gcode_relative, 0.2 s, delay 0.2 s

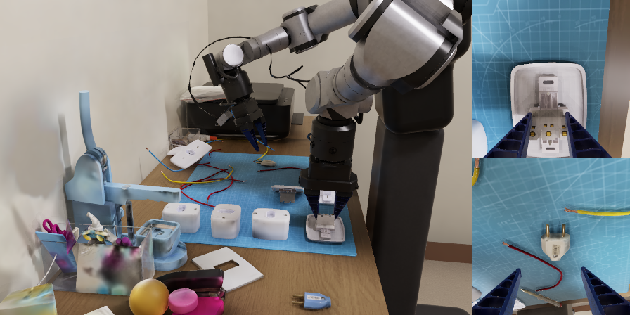R 337 -168 66, -33 11 -94, -30 -95 0, 61. L 150 222 33, 0 -18 -98, -100 0 0, 36. Camera 209 1135 481, 15 -93 -33, -99 -16 0

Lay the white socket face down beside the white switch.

T1 G91 G1 X-0.4 Y0.1 Z-0.2 A0.0 B0.0 C-0.1 S61.1
T2 G91 G1 X-0.8 Y-0.7 Z0.1 A0.0 B0.0 C0.0 S60.4
